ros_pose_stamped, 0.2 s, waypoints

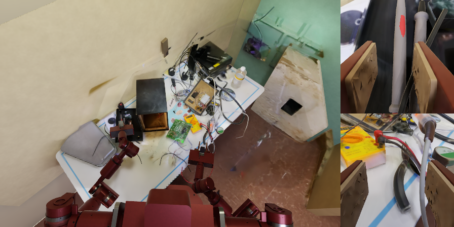R 436 -193 90, 93 -19 -31, -17 -98 9, 36. L 565 347 59, 69 30 -66, 27 -95 -15, 23. Camera 43 -8 1198, 48 2 -88, 4 -100 0
right_pose: {position: {x: 0.4365, y: -0.1925, z: 0.0904}, orientation: {x: 0.809, y: -0.043, z: 0.580, w: 0.088}}
right_gripper: {position: 0.0361}
left_pose: {position: {x: 0.5653, y: 0.3473, z: 0.0591}, orientation: {x: -0.906, y: -0.096, z: -0.394, w: 0.124}}
left_gripper: {position: 0.0227}

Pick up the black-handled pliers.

right_pose: {position: {x: 0.4641, y: -0.2014, z: 0.0626}, orientation: {x: 0.807, y: -0.060, z: 0.578, w: 0.102}}
right_gripper: {position: 0.0344}
left_pose: {position: {x: 0.5543, y: 0.3424, z: 0.0804}, orientation: {x: -0.906, y: -0.095, z: -0.394, w: 0.125}}
left_gripper: {position: 0.0270}
